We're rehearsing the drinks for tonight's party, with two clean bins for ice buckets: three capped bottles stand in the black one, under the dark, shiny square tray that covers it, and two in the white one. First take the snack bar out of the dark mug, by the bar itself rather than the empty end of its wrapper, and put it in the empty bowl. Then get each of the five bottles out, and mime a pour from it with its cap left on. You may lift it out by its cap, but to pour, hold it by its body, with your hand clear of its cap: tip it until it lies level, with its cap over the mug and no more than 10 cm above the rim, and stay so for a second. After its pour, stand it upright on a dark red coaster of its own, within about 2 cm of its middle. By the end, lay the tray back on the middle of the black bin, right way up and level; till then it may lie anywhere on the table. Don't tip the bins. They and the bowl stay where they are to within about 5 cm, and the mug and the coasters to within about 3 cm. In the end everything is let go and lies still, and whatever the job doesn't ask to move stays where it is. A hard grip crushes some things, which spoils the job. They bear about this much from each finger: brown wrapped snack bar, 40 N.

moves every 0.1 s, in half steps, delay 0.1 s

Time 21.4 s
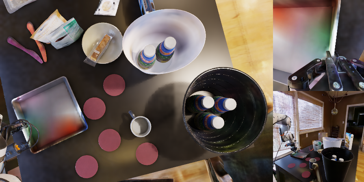C585 R400782239531594512415534460006e458645177

R480502512507504498494
R483498509505504496494
R483498509504504498494
R484498508504504498494
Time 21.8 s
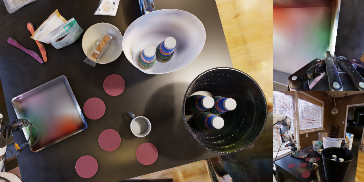C585 R399782240532594513415534461006e456647177

R484498508504504498494
R485498506504504498494
R485498506504504498494
R486498505
R490498503
hold
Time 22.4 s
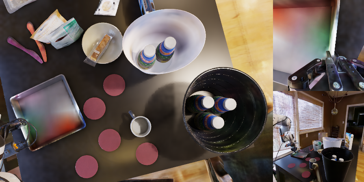C585 R397782241531594514414534462006e456648177

hold
R506498499
R507498498
R507498498
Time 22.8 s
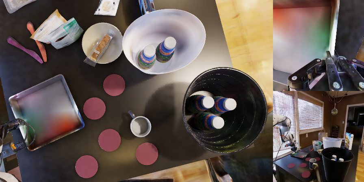C585 R397782241532594514414535463006e455648177

R507498498
R507498498
R507498498
R504498498
R504498498
hold
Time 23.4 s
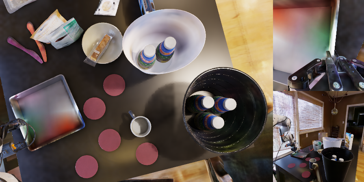C585 R397782241533594514414535463006e455648177

hold
R503498500500500500524
R503498500500500500524
R501498498500500500523
R498498499500500500513
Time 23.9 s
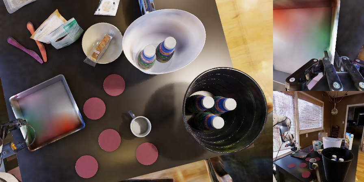C585 R397782241533593514414536463026e455648177

hold
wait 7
R494486498
R491476495
R488444493499496502500
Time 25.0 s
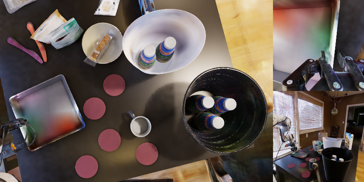C585 R397781241533593514414536463029e455647177

R485416491497494500500
R506390489492486501500
R530378488486478502500
R580386489482470504500
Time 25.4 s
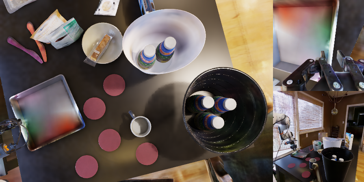C585 R395768241533593516417537459029e459641173

R624400490478464506500
R664418491476462504500
R681432489477460507500
R682440487479458511500
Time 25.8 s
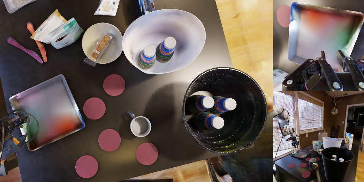C585 R415754244532594513426533442029e470629167

R679442485480456512500
R675440484483454512500
R672436484485454513500
R668436486485456513500
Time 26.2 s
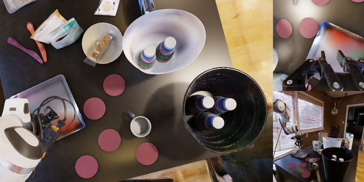C585 R440746245528595510437526427029e483619159

R669436492487456513500
R668436496489456514500
R667438501492454514500
R666438502492454514533
